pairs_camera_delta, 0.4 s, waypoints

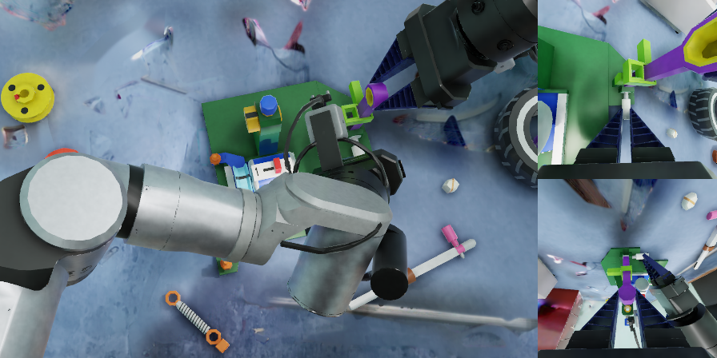R 138 -105 789, -50 33 80, 21 94 -25, 30. L 126 -26 878, 19 -38 91, 91 -28 -30, 14. Camera 858, 3 -27 -96

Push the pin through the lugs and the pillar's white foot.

R: position x=-2 y=+0 z=+1 rotation rx=+0.1 ry=+0.0 rz=-0.1 grip=-7 | L: position x=+0 y=+1 z=-1 rotation rx=+0.5 ry=+0.0 rz=-0.1 grip=-14
